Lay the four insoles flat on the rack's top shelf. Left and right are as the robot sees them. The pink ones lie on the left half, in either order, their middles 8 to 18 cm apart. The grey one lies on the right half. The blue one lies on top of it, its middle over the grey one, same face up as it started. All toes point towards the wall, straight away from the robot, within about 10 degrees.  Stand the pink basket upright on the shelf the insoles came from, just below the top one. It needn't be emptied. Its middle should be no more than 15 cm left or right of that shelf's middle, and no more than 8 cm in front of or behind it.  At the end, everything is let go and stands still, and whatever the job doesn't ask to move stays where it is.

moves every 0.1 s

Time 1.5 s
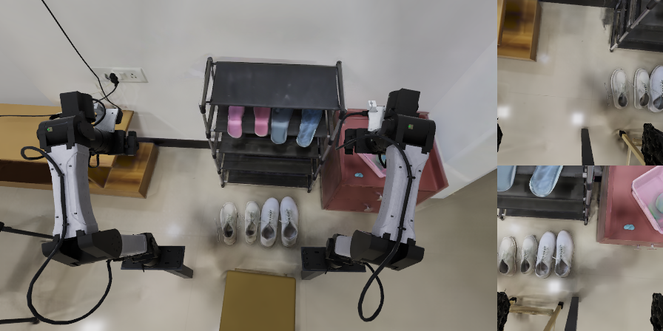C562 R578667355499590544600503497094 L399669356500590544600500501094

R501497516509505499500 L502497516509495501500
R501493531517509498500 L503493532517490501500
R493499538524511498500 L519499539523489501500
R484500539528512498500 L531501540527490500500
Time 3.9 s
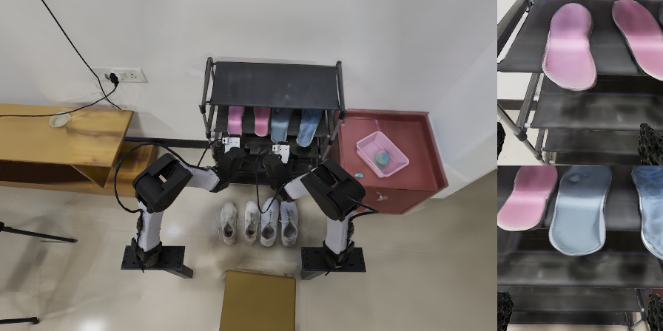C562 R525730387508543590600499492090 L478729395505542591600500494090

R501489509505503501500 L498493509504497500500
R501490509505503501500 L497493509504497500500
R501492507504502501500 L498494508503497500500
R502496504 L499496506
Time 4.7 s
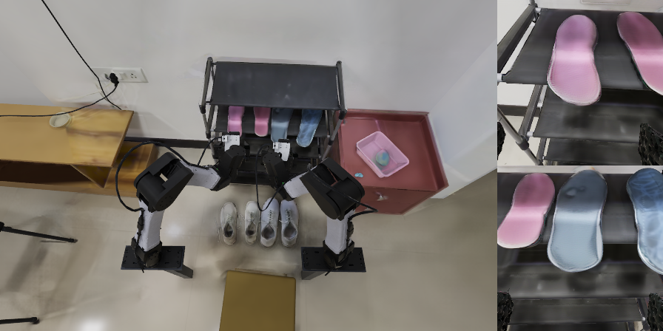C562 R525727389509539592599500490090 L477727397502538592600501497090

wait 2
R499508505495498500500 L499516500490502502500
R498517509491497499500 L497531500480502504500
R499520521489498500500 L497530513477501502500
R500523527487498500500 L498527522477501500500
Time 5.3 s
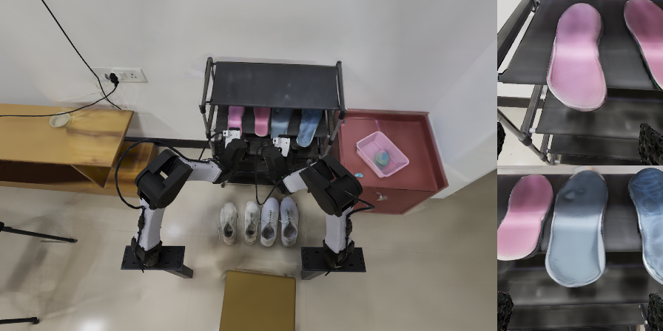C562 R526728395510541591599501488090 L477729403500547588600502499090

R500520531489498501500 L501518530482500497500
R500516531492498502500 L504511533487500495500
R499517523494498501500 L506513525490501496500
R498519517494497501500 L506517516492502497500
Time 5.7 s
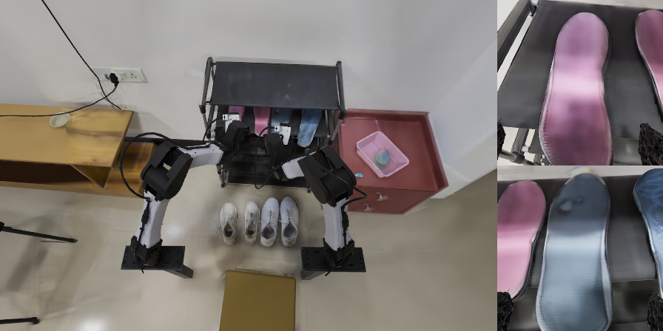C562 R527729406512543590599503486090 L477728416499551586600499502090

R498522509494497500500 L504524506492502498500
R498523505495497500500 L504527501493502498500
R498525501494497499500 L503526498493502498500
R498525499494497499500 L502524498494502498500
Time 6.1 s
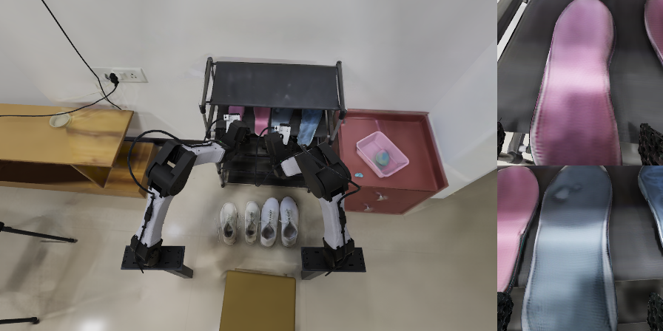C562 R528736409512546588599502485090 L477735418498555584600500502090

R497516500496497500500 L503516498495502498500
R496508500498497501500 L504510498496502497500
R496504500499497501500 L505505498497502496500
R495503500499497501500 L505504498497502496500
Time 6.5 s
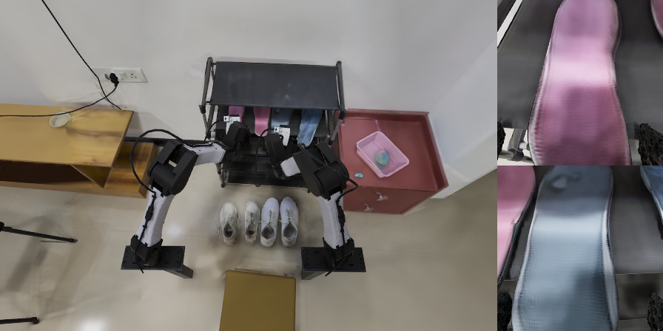C562 R528738409513547587599500485090 L476737418498556583600501502090

R495503500499497501500 L505504498497502496500
R495503499499497502500 L505504498497502497500
R496503499499498501500 L504504498498501497500
R497502500 L503504498
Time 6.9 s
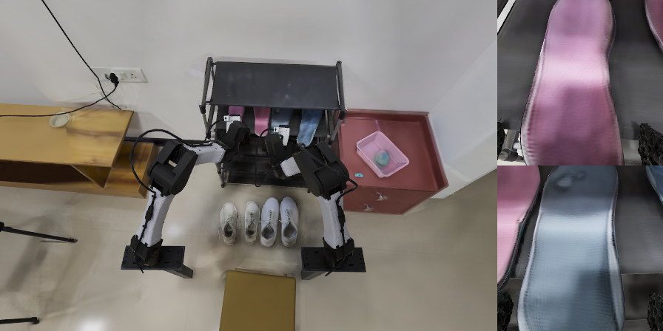C562 R527738409511548587599501487090 L477737418501556583600498501090

R499502499 L501504497
L500504498
L499503498
L499503499
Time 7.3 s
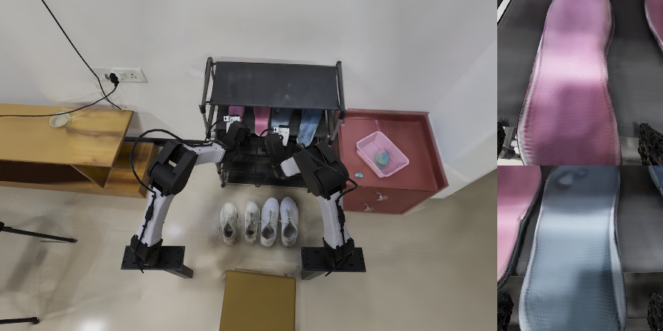C562 R527739409510548587599501488090 L478738418501557582600497501090

L499502499
hold
hold
hold
hold
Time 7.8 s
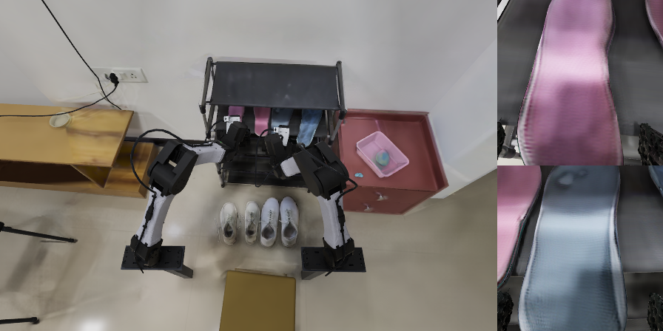C562 R527739409510548587599501488090 L478738418501558582600497501090

R500501500500500500461 L500501499500500501460
R500501500500500500461 L500501499500500501460
R500501500500500500481 L500501500500500501478
R500501500500500500488 L500501500500500501487
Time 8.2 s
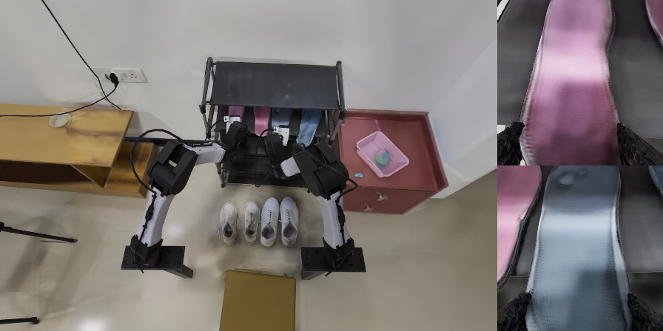C562 R527739409510548587599501488063 L478738418501558582600497501061

R500501500500500500488 L500501500500500501488
R500501500500500500489 L500501500500500501488
R500495497499500500490 L499494498
R501490495497501499490 L499488496499500501490
R499481488498500499490 L501479489
R497471482499500500490 L502470482500501500490
R497468477500499500490 L501467476
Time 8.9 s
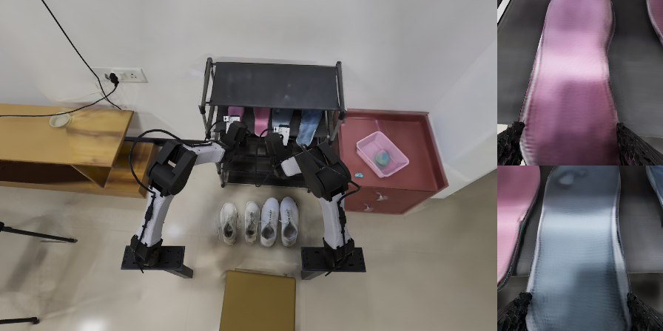C562 R527737408510550586599500488063 L477738417501559581600498501060

R495468474 L502465472501502500490
R497477480 L504467479
R502485486 L503471488503500498490
R505490491 L501473495504499497490
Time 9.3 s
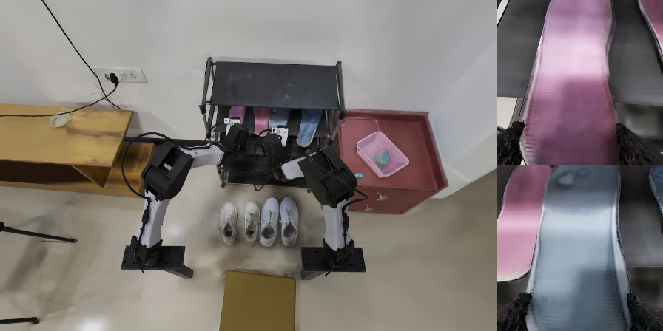C562 R524732404507549587600501491063 L478735411502561579600500498060

R506490492 L500475496504499497490
R506489493 L500475497504499497490
R505488493 L501474497504499497490
R504488495 L501475499505499497490
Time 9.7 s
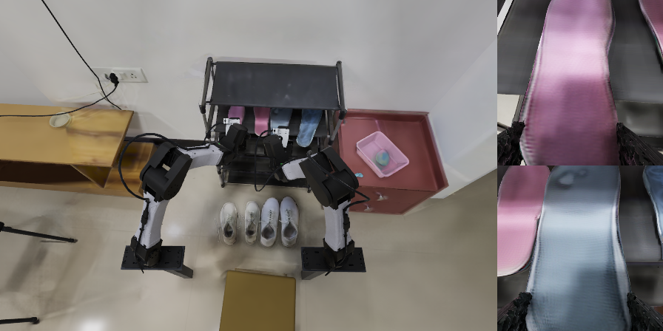C562 R525731402509549587599501490063 L477733410502561580600499498060

R502491497 L502480500504499498490
R501496498 L501489500
R501502498 L501498500
R500503499
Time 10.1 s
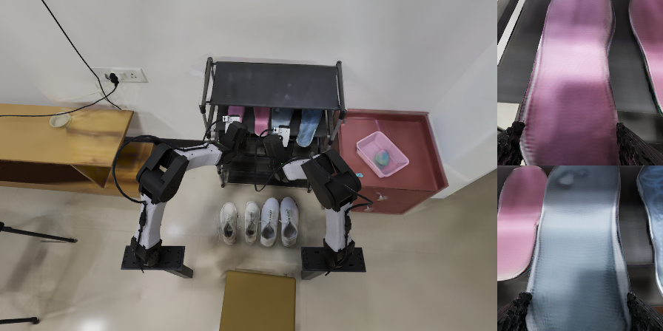C562 R526729402510549587599501488063 L478728410502558581600498499060

hold
hold
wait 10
R503503488496498499490 L497499493501499499490
R507505477492497499490 L495496486501498498490
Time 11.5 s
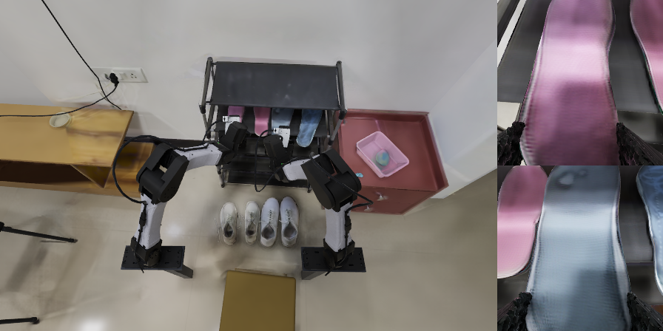C562 R526729402510549587599501488063 L478728410502558581600498499060

R515501456489496498490 L490494469500497499490
R520493443487495498490 L487483458501497498490
R524487431486495498490 L485473447502497497490
R526486426485495498490 L483471442502497497490
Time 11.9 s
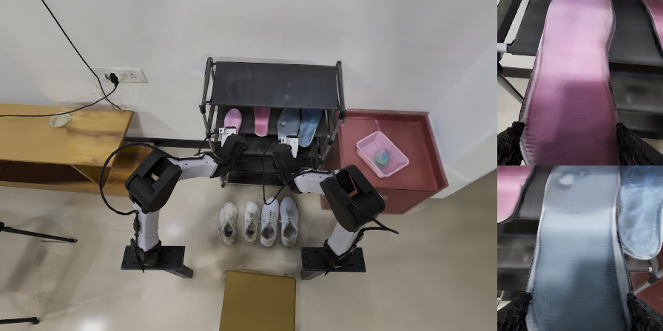C562 R533727386509557582600496492063 L474729396500561579600500500060

R529490421483495497490 L479477437500496499490
R532495417481496496490 L475486433497496502490
R534496417481496495490 L470489432495497506490
R536497416481497494490 L467488433495497508490
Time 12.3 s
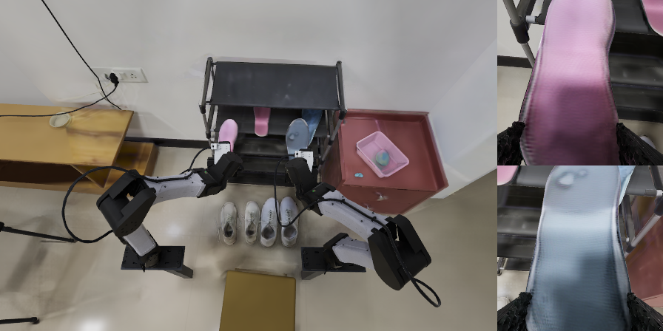C562 R542716361505564577600496497063 L470721373501561579600498499060

R535491422483498494490 L469476442497498508490
R535486426486498495490 L472467449498499507490
R531473439491499495490 L478457463499500506490
R526457450496499497490 L482452473500501506490
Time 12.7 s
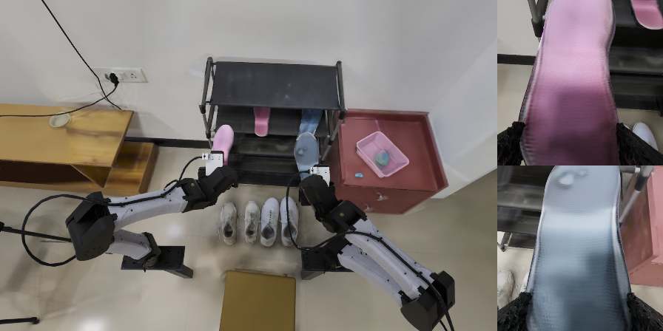C562 R549706341500567574600497502063 L466708358503560580600499496060

R502434471504490501490 L494442493503503502490
R483421484509481505490 L505431508505504497490
R485421511515485505490 L506438529506503497490
R493423532519490506490 L505450545505502498490
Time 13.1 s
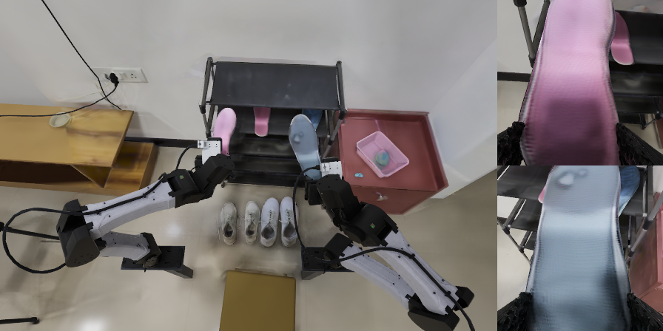C562 R547681338486556582599505513063 L469686361509553584600492495060

R508451556517499503490 L500477558502500502490
R512471572516501501490 L504497565499501504490
R507488579513498499490 L508507567498503504490
R503496580512495499490 L510505568498504503490
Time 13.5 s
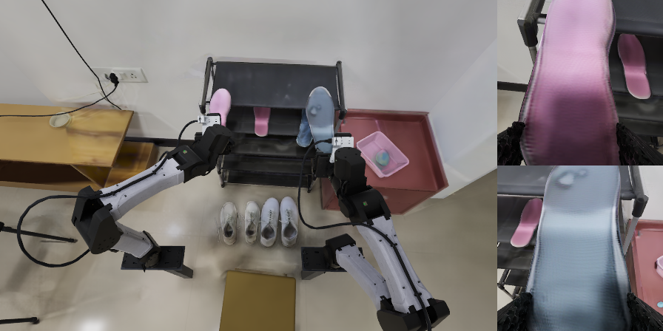C562 R556676358497549587600503502063 L467685381501554584600497501060

R500499580512493499490 L512499569500504501490
R502497579513494499490 L513496569501504500490
R503499578513495500490 L512496570501504499490
R504497578513496500490 L512497572502503499490
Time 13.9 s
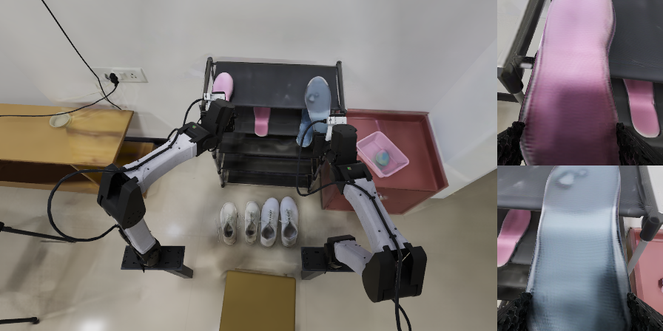C562 R559686381498550587600501502063 L469685403499553585600497503060

R505496574512496500490 L510500567502503498490
R505492571512497500490 L508504560503503498490
R502489557512497500490 L506510545501504499490
R500494546509496500490 L504513536501504499490
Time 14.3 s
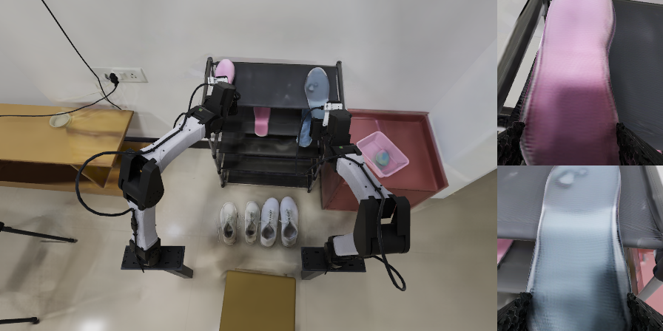C562 R561692398499549587600501501063 L470686418498552586600496504060

R499498533507496500490 L503514527500504499490
R500502527504497501490 L502514523500503499490
R499501518503497500490 L502509518500503499490
R499500513502497500490 L502504515501503499490
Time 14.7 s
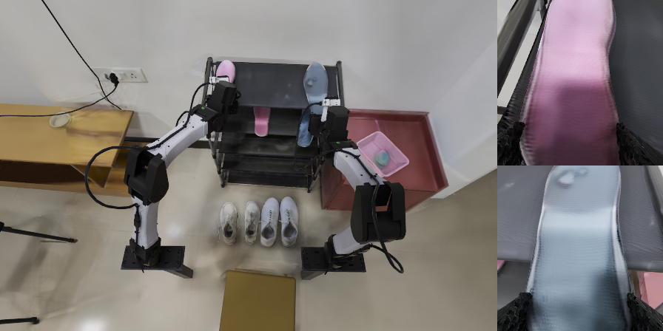C562 R560693405498545589600501501063 L470690423498553585600497504060

R500499509501497500490 L501502512501503499490
R500499509501497500490 L501500512501503499490
R500499509501497500490 L501501511501503499490
R500499509501497500490 L501501511501503499490
R500499507501497500529 L500503509500503499531
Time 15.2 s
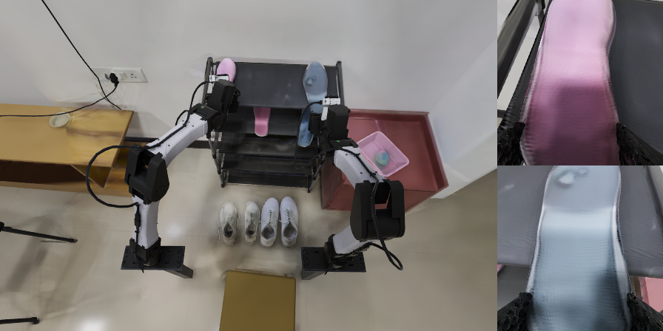C562 R560693406497545589600501502063 L470690424499552586600496503060

R499499504501498500529 L501504506500502500531
R499499502501499500518 L502502503500502500520
R499496502 L503501500
R500495502 L502501499
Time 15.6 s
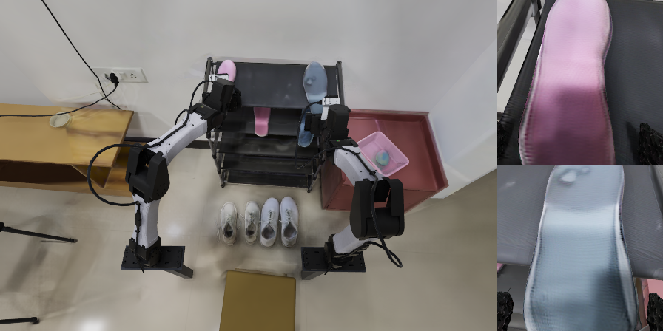C562 R560694407496546589600501504090 L471690426501552586600496501090

R500496501
R500497501
hold
hold
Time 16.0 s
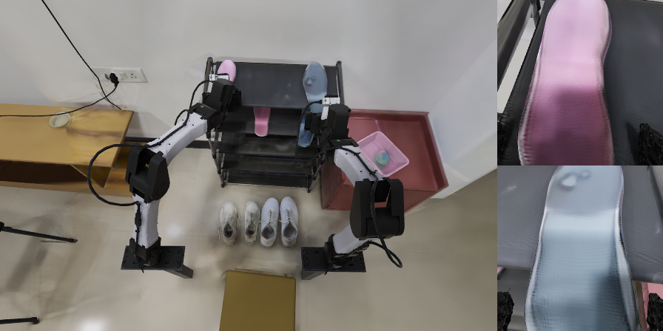C562 R560693407496545589600501504090 L471690426501552586600496501090

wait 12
R503496492498502500500 L499496493499499500500
R505492485497503500500 L500492487498499501500
R505479471501508501500 L498483478499498499500
R503466459507512501500 L497473469501498498500
R484474451511511503500 L492475449500499499500
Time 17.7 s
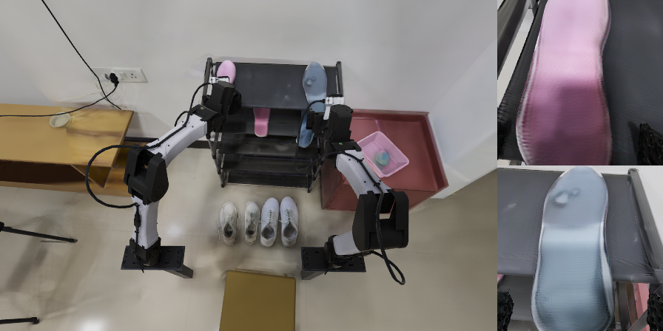C562 R560685401501539592600501499090 L471691422502554584600496500090

R464498449510509505500 L486478434498500499500
R449532467505506505500 L479485425495502500500
R446550484502506505500 L475491425493503501500
R446556497501508504500 L465495430490505502500
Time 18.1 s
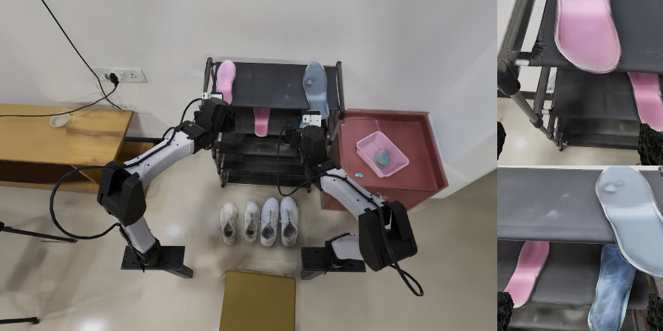C562 R542689391498534594600504501090 L466690403503558581600498497090

R447562502500508503500 L459499433487507502500
R446562502500507501500 L452495442486506501500
R445559502500505501500 L445492449487505501500
R447552508501503500500 L446490460490503500500
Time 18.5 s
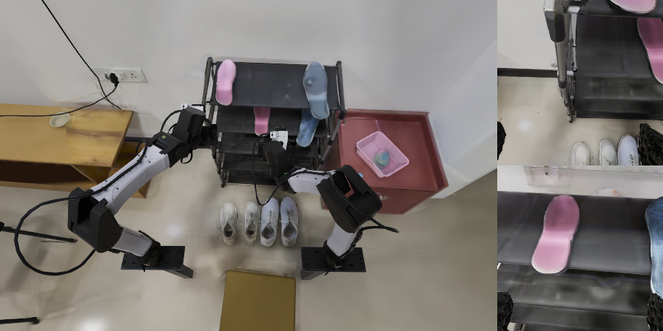C562 R520713391499540592600501501090 L453688386506566575600498494090

R448543515502501501500 L452493465491502501500
R473532521502503501500 L467495472493502500500
R494526523501506501500 L477497478495502500500
R507515515500506500500 L487499483496502500500
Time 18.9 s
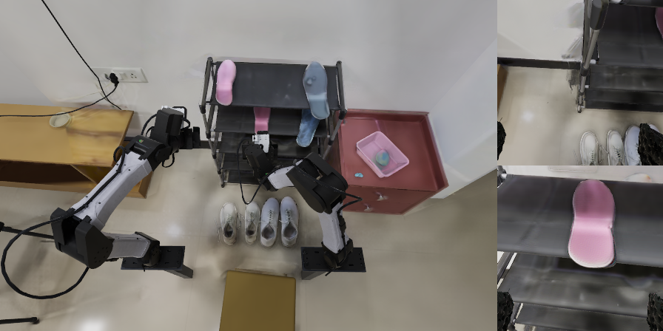C562 R505727398497539592600501503090 L439685379505569572600497496090

R510508508500505500500 L493500486497503501500
R510505502500505500500 L496498488498503501500
R509506500499504499500 L496498489
R509507499499504499500 L495497490
